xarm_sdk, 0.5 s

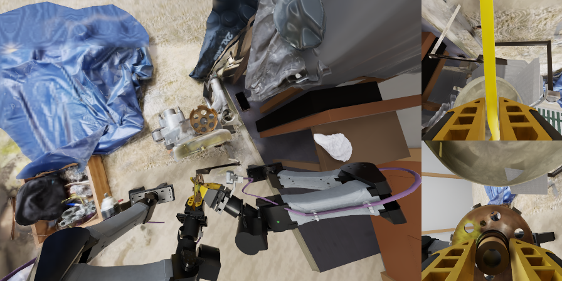R 53 37 420, 60 73 -32, -10 -33 -94, 31. L 0 76 352, 61 -30 -73, 20 95 -23, 10. Camera 178 33 855, 8 -10 -99, -18 -98 9
right.set_servo_cartesian([53.5, 37.4, 419.7, -109.0, -7.3, -37.2])
right.set_gripper_position(285)
left.set_servo_cartesian([-0.1, 76.5, 351.9, -162.8, 39.9, 179.2])
left.set_gripper_position(89)

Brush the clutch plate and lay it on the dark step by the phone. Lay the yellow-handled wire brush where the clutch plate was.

right.set_servo_cartesian([47.7, 37.2, 411.7, -111.4, -8.2, -34.7])
right.set_gripper_position(0)
left.set_servo_cartesian([-29.0, 60.1, 319.6, -163.3, 44.3, 176.6])
left.set_gripper_position(0)
